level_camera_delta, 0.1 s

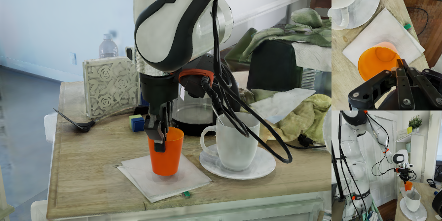R -10 405 801, 2 100 10, -26 10 -96, 4. Camera 498, 0 38 93, 100 0 0

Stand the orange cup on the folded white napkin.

R499506500502502499497
